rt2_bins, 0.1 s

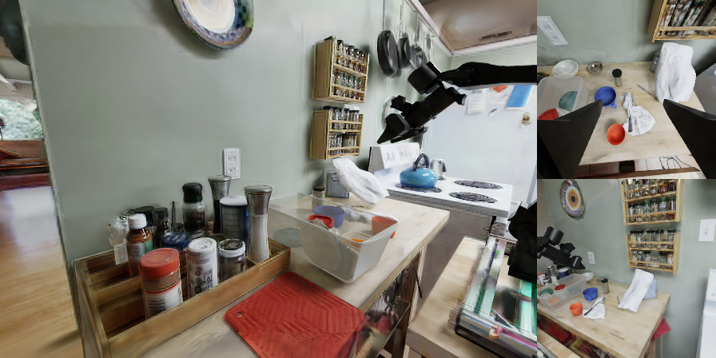R 350 -11 297, 74 -3 -67, -4 -100 0, 86. Camera 41 760 317, 74 -64 -20, -65 -76 1

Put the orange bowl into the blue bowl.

0 129 129 117 129 135 129 0
